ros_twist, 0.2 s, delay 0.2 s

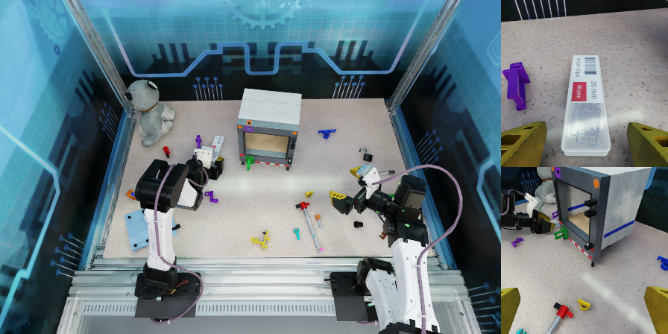R 244 -227 224, 68 66 -31, 70 -72 1, 93. L 466 199 21, 91 -23 -34, -24 -97 0, 61. Camera -151 34 984, 51 1 -86, 0 -100 -1

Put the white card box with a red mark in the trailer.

right_twist: {linear: {x: 0.000, y: 0.000, z: 0.000}, angular: {x: 0.00, y: 0.00, z: 0.00}}
right_gripper: {position: 0.093}
left_twist: {linear: {x: -0.002, y: 0.001, z: 0.000}, angular: {x: 0.00, y: 0.00, z: 0.00}}
left_gripper: {position: 0.062}
